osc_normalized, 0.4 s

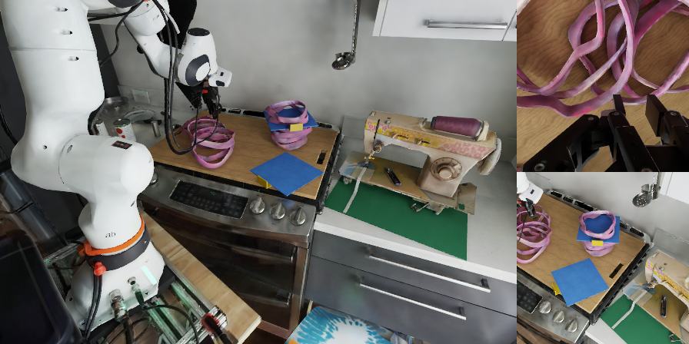R 548 324 199, 24 26 -94, 20 93 31, 28. Camera -78 -518 646, 59 56 -59, 68 -73 -2

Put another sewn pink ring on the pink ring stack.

[-0.048, 0.061, -0.022, 0.039, 0.001, 0.020, 0.37]
